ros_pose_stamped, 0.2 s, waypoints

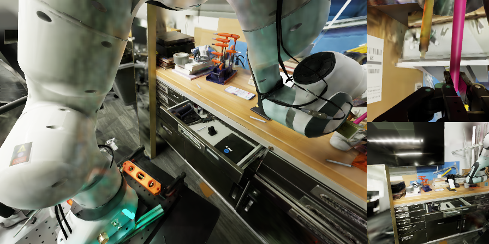R 620 -513 175, 70 -59 -40, 64 77 -1, 10. Camera -12 -297 429, 59 48 -65, 62 -79 -3
pose: {position: {x: 0.6205, y: -0.5125, z: 0.1753}, orientation: {x: 0.280, y: 0.789, z: -0.189, w: 0.513}}
gripper: {position: 0.0104}

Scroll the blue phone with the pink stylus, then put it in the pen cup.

pose: {position: {x: 0.6240, y: -0.5214, z: 0.1616}, orientation: {x: 0.282, y: 0.779, z: -0.191, w: 0.527}}
gripper: {position: 0.0000}
